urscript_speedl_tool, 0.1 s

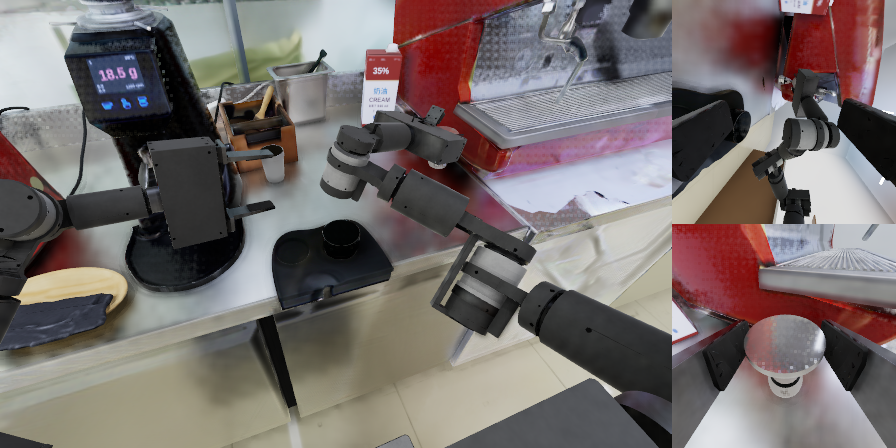R 232 340 631, 68 33 66, 69 1 -72, 58. L -123 325 442, 85 17 50, 7 -97 21, 86. Base. Head -20 44. Camera 468, 0 69 72, 100 0 0

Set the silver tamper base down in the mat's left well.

speedl(in_tool([0.008, -0.013, -0.037, 0.07, 0.08, 0.12]), a=5) # right
rq_move(122) # right
speedl(in_tool([0.000, 0.000, 0.000, 0.00, 0.00, 0.00]), a=5) # left
rq_move(0) # left
set_base([0.000, 0.000, 0.00])
set_head([0.00, 0.00])
